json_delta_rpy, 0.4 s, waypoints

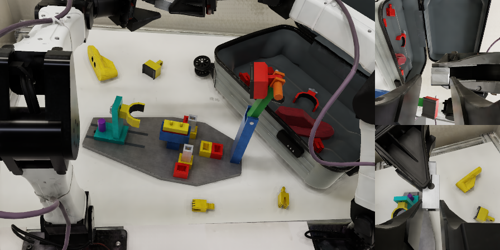R 399 117 329, 18 96 -22, 97 -21 -12, 21. L 399 157 324, 60 -78 -18, 9 -16 98, 37. Camera -252 190 710, 63 -15 -76, -8 -99 13

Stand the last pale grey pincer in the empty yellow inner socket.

{"right": {"position": {"x": -9.8, "y": -23.6, "z": -6.7}, "rotation": {"roll": -3.8, "pitch": 4.7, "yaw": -4.8}, "grip": 0.00}, "left": {"position": {"x": -32.9, "y": 35.9, "z": 9.7}, "rotation": {"roll": 0.0, "pitch": -0.1, "yaw": -0.1}, "grip": 0.44}}
